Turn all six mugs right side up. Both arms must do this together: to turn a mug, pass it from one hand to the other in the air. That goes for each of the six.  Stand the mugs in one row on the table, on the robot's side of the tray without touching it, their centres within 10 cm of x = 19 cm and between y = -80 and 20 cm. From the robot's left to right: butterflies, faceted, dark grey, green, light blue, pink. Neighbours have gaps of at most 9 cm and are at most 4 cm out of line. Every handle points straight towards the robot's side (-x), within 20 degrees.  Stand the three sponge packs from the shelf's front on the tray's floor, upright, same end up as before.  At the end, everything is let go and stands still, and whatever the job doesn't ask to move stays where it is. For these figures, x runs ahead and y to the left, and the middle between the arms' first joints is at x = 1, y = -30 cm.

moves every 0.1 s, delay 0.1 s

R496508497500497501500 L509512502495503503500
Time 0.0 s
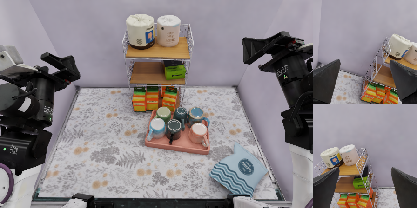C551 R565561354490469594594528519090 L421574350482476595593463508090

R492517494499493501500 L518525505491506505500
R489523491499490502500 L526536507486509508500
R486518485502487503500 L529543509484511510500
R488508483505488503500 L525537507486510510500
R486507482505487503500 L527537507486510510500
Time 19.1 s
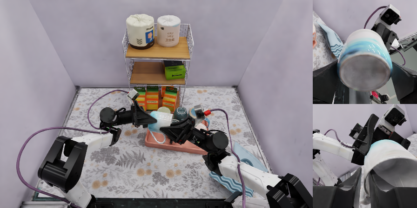C551 R499641335414469541522550584007 L497647344599485507489410458085

R499499497501499500495
R499499497501499500495
R499499498501499500495
R499499498
R499499498
R499499498
R499499498
R499499498
R499499498
R499499498 L500501501500500501514
R499499498 L500501501500500501506
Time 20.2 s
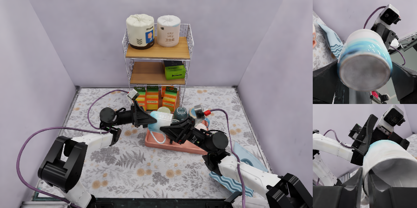C551 R499641334414469541522549584007 L497647344599484507489410457085

L500501501500500501506
R502498502500500501495
R505494504502502502495
R505493504502502502495
R508497500500503498495 L485499502
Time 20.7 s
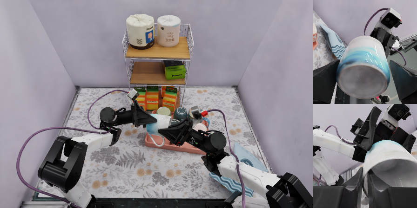C551 R497643333412471539520550584006 L497647345598485508489410457090

R511502496498503493495 L470498505500500500500
R511503495498503492495 L469497505
R512508493496503489495 L463492503499497499500
R510514493495503487495 L464489497498495499500
R509519491493503485495 L459486495496493499500
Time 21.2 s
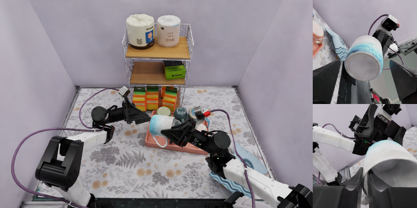C551 R500643331412478541526550583006 L487646350598484514491410458090

R508514493495502488495 L467485492498494499500
R509513491494503486495 L467480489498491498500
R509514491494503484495 L468482487496489498500
R510512489494503484495 L468485487493488498500
R512514487494504481495 L465484485492483497500
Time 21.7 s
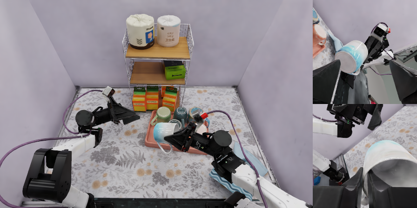C551 R504650328411499545538552577006 L473638348594483528496410458090

R512520486492505478495 L466486481490480496500
R510519488493504482495 L475495484490484496500
R511523487492504480495 L477496481491483496500
R512526487492505479495 L477501480489481495500
R510519488493504482495 L480507484488483496500
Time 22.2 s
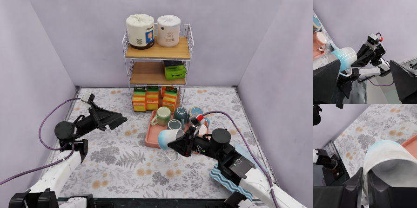C551 R507656323414521547551549571006 L463632340587481546501408460090

R509518485494503481495 L481504480490483496500
R511520485493504479495 L483505481490483496500
R511524483492505475495 L486513490489487496500
R509528481490505473495 L491515498489491497500
R509534482489506471495 L495514506491496498500
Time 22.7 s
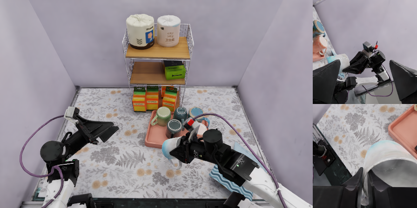C551 R508663317423545546563542565006 L457628329575479562505407463090

R510537483488507470495 L496516511491498498500
R508537484488508470495 L497512507494499499500
R506535484488510471495 L498509505496499500500
R504534483489510471495 L498507503
R504534483489511471495 L499504501
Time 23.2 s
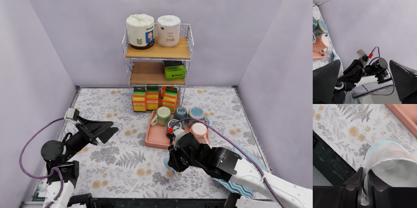C551 R506675310445574539576526560006 L456631331573483566504405470090

R505536483489511471495 L500502500
R507538483490511471495
R512529487493510477495
R516527491496508483495
R519523495498507488495
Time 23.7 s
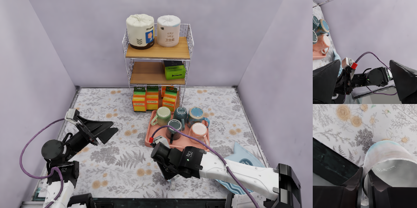C551 R502687304469590530584510554006 L456632331573484566505404472090

R518523497499506489495
R517528496499505489495
R518530495498505488495
R519528495498504489495
R518524495499504491495
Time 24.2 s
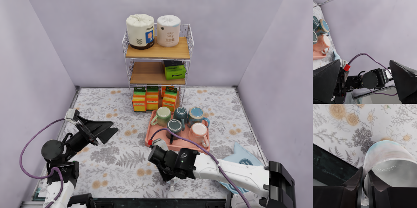C551 R502692304474592530586508551006 L456632331573484566505404471090

R518522496500503492495
R519522496500503492495
R519521496500503491495
R518519496500503491495
R518516496500503491495
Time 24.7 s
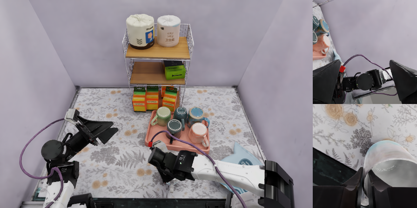C551 R502696304474592530586508550006 L456632331573484566505404471090

R519515495499503491495
R520514495499503491495
R521514495499503491495
R521514495499503490495
R520512495499503491495
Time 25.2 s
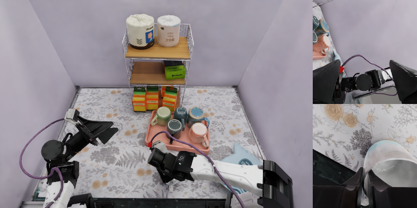C551 R502698304475592530586507550006 L456632331573484566505404471090

R515507496499502493495
R510504498499501495495
R506501499
R503500500
hold
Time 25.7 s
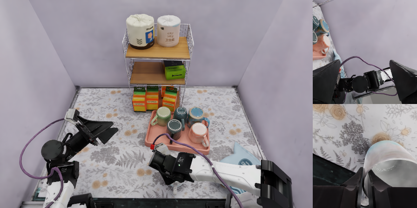C551 R506700302482594530588502548006 L456632331573484566505404471090

hold
R498499501
R498499500
R498499500
R498499500
R498499501
R498499501
R498499501
R498499500
R498499500
R498499500
R498499500
R498499500
R498499500
R498491501500500501540
R498483501501500501540
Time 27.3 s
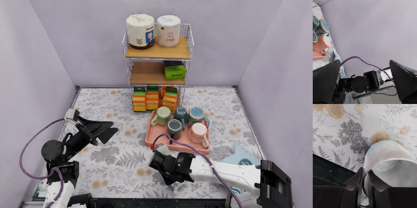C551 R507700302483594530588501548009 L456632331573484566505404471090

R499471500500500501540
R503465498500500499540
R508459498499500498540
R511455498499500498530
R514466497499500497508
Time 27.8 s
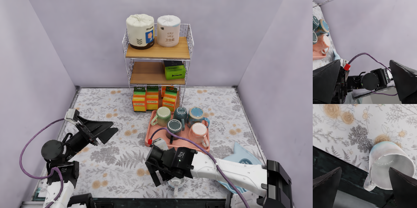C551 R503689304479593531588504548085 L456632331573484566505404471090

R521470505500499497500
R527474515501498497500
R530470524502498498500
R523476518
R522482518501495501500
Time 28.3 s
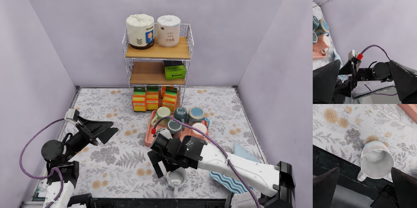C551 R507677310480592535588502547090 L456632331573484566505404471090

R523490521501494501500
R526492530502494502500
R520493524502494502500
R516493523502492504500
R515494524503491504500
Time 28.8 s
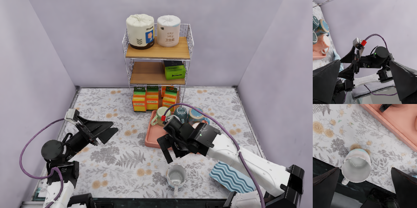C551 R516672323479590539588500548090 L456632331573484566505404471090

R518494532503492505500
R515494526503493505500
R512494526504492506500
R510494527504491507500
R513493534505491507500
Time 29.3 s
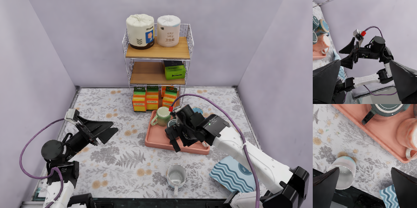C551 R524671334477588541587500549090 L456632331573484566505404471090

R511494528504492506500
R508495529505491506500
R505495532505490507500
R509495540506491507500
R506495534505492507500
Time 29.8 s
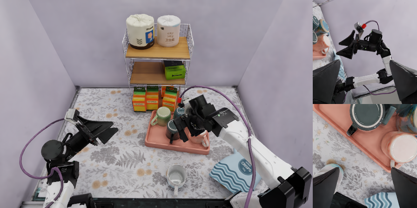C551 R532670346472585546586500552090 L456632331573484566505404471090

R505495534506491507500
R503495534507489508500
R507495541508490509500
R505496535507491508500
R503496535508490508500
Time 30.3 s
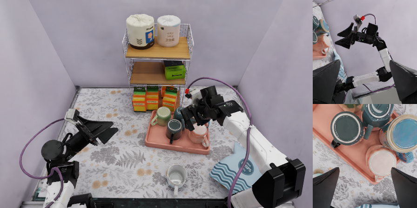C551 R539670360467580550584501554090 L456632331573484566505404471090

R502495537509489509500
R505495543511489510500
R504496536509491509500
R503498536510491509500
R500497534510490509500
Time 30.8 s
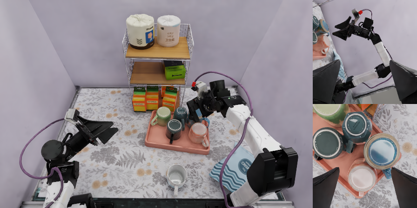C551 R545671373461575554582501558090 L456632331573484566505404471090

R501497535511490509500
R502498533510491508500
R498496524508491507500
R494498517507492506500
R493500511506492506500
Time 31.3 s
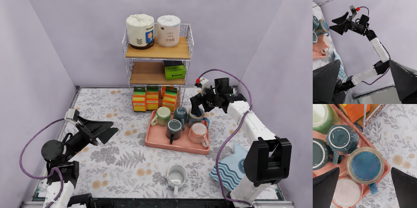C551 R548673384455569557579500561090 L456632331573484566505404471090

R494504508505493506500
R495509506503494505500
R496515503501495505500
R496518501500495504500
R496519500499495504500
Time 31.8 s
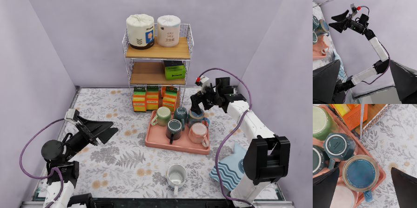C551 R548673388453564560578498563090 L456632331573484566505404471090

R497516500500495504500
R496513499500495504500
R496511498499495504500
R495509497499496504500
R495509497499496504500
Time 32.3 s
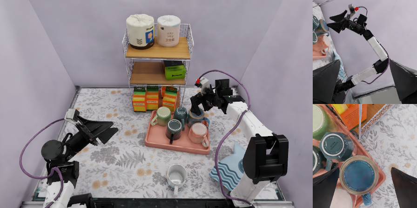C551 R548675388452564560577498563090 L456632331573484566505404471090

R496509497499496504500
R496508497499496504500
R497505498499497503500
R497502498
R498500499
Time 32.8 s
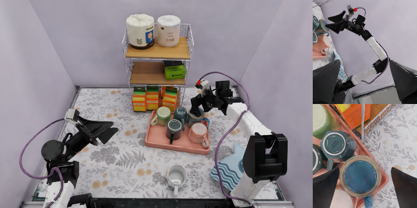C551 R547678388448562559575501566090 L456632331573484566505404471090

hold
hold
hold
hold
R500507494
R500515489
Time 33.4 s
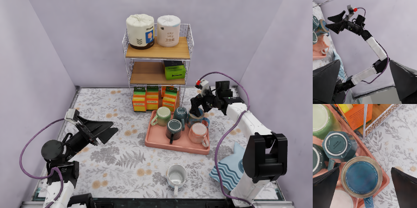C551 R547678388447562558575502566090 L456632331573484566505404471090

R500523489
R500517494
R499505502505500500500
R499501504506500500500
R498501504505500500500
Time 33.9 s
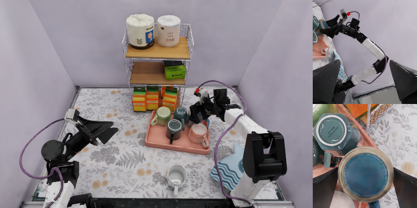C551 R547689384447564555575504566090 L456632331573484566505404471090

R499502503504500500500
R499502503503500500500
R499503503
R499505502
R499507501
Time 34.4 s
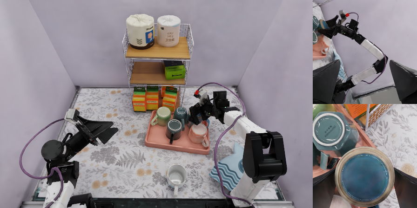C551 R547691385447563557575502566090 L456632331573484566505404471090

R499506501
R499505501
R499502502
R499502501
R499502500
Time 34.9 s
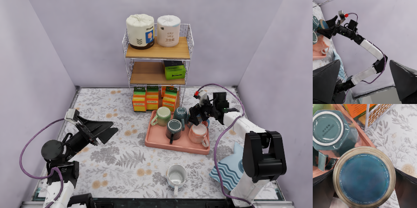C551 R547692385447562558575502566090 L456632331573484566505404471090

R499502500
R499502500
hold
hold
hold
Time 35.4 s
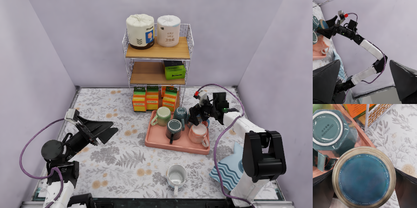C551 R547693385447562558575502566090 L456632331573484566505404471090

hold
hold
R500500500500501499460
R500500500500501499460
R501500500500501499460
R502500501500501499460
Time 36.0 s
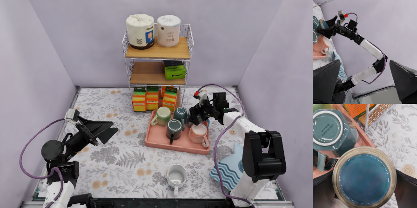C551 R547693385447562558575502566086 L456632331573484566505404471090

R502500501500501499460
R502492501
R503483501
R504472501
R505460501
R504446502
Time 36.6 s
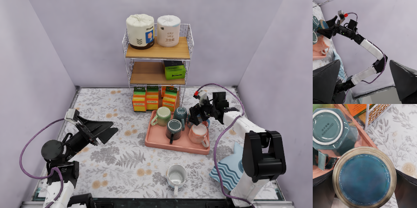C551 R548692384448565556575503566086 L456632331573484566505404471090

R504433505505499501490
R502424504506499504490
R502420502507499505490
R500418499506499507490
R492418492504500513490
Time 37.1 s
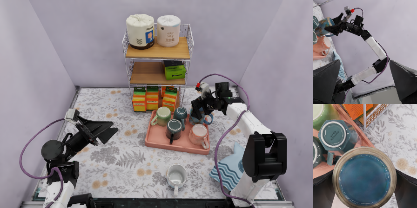C551 R549680385450568554576505564086 L456632331573484566505404471090

R484418486503500518490
R479426483502500521490
R473426477500500525490
R478433482503499521490
R474429480503500524490
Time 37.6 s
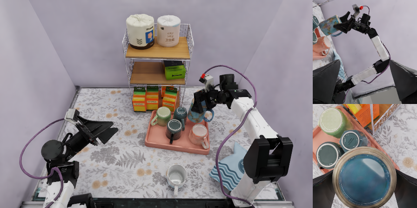C551 R545667381443564551578521559086 L456632331573484566505404471090

R478434485506499520490
R473429481504499524490
R468426477503499528490
R471432481505499524490
R469434478505499527490
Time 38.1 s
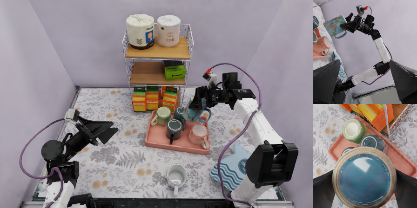C551 R541659377436557551576538553086 L456632331573484566505404471090

R466439474503499529490
R462445470500499532490
R460445469500499534490
R460445471501499535490
R462445471502499536490
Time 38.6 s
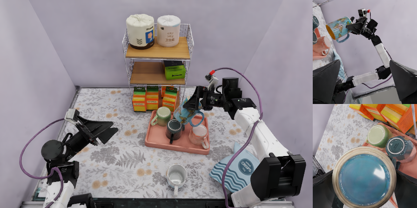C551 R531654370427544552567561542086 L456632331573484566505404471090

R463447472503499536490 L507502502
R464448472503500536490 L514503504
R465450472504500536490 L524505507
R466450473504501536490 L529508511
R469452476505503536490 L531511516499497500500
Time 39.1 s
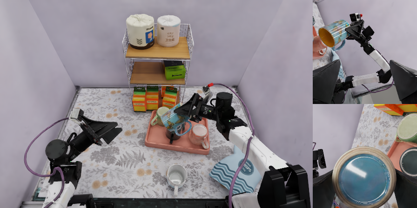C551 R518655360419524553544585529086 L462632330575482564503405470090

R473452479506504535490 L529511519499495500500
R482449485508504529490 L519508518500494501500
R487446488510504527490 L515504516502493501500
R490445490511505525490 L512500512503494500500
R491451490511505524490 L514498510504495500500
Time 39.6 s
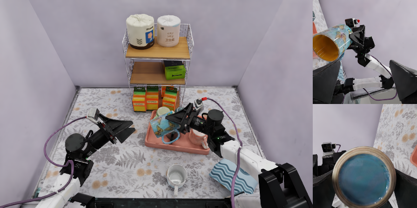C551 R507657352416508554521596519086 L473638335575487565504403475090

R493456490509504521490 L513495506505497500500
R494457491509503520490 L510494506505497500500
R497458495510504518490 L507493505505498500500
R498461496509504517490 L508493503505499500500
R497465496508503516490 L508493502505499500500
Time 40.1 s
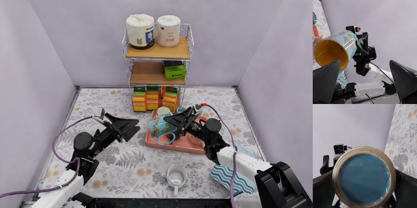C551 R503655349418497558509598517086 L477639337573487567505403476090

R497467495507503516490 L509494502504499500500
R498467496508503515490 L507493501504499499500
R500465497509502513490 L505493501504499499500
R502463499510502512490 L502493501504500499500
R503462500510502511490 L501493500504500500500
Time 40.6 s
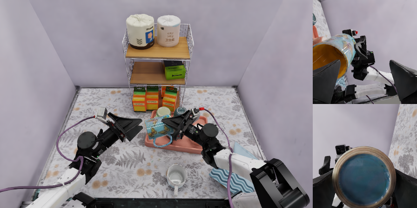C551 R501656348420494559503599514086 L480639338573487567505403475090

R503463499510502510490 L501494499504500500500
R503465499510501510490 L501494499504500500500
R503465498509501509490 L501494499503501500500
R503467498509501509490 L501495499
R502471498508501507490 L501497499
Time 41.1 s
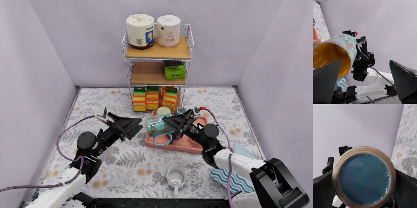C551 R501654348421490560500599516086 L480638338572485567505404473090

R502475498508500506490
R501479498507500504490 L501502499
R501484498505500503490 L501503500
R500489499504500501490 L501503500
R500491500 L501502499
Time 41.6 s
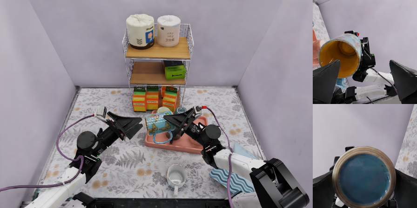C551 R502649348422483560495598521086 L480637339572484567505404472090

R500494500
R500497500
hold
R500503501
R500504501
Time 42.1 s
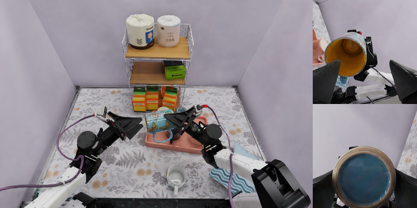C551 R502646348422480559494597524086 L480637339573484567505404472090

R500503501
R499503501
R499503500
R499503500
R500503501
R500503501
R500502500
hold
L500502500
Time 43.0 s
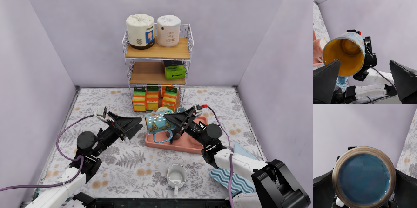C551 R502647348422481560495597524086 L480637338573484567505404472090

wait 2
L500502501
L509501503500500500493
L516501506500500500493
L521501508500499500486
L517495511502497499486
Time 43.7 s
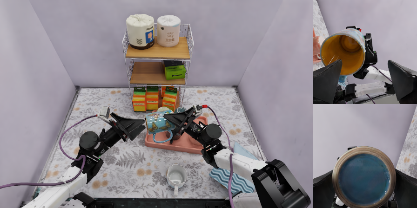C551 R502647348422482560495597523086 L484639337575486565505404474083

L511488512504496498486
L507483511506495497486
L506483510506496497486
L506486509505496498486
L506487509504496498486
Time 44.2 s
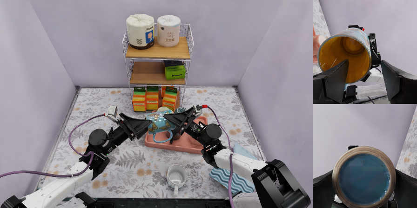C551 R502647348422482560495597523086 L489641339575488565506404474058

L506487509504496498486
L504487508504497498486
L501488508504497498486
L499489507504497498486
L499488506504497498486
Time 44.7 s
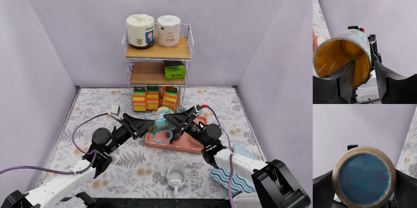C551 R502647348422481560495597523086 L492640340575488565507404474033

L499489506503497498486
L499489505503497498486
L499490504503498498488
L499494502502498499490
L500496501501499499493
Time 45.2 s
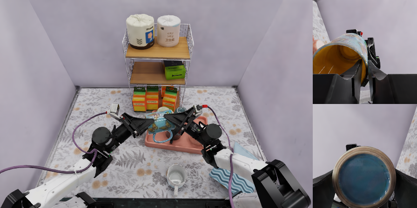C551 R502647348422481560494597523086 L492638341574485566506404472011

L499498501500499499493
R500503501 L499500502499499499494
R499503501 L499501502498499499495
R499503501 L499501502498499499495
R500503501 L499501502
R500503502 L499501502
R500503502 L499501502
R499503501 L499501502
R499503501 L499501502
R500502501 L499501502
R500502501 L499501502
R500502501 L499501502
R500502501 L499501502
R500502501 L499501502
R500502501
R499502501
R499502501
R499502501501500499514 L499501501498500500490
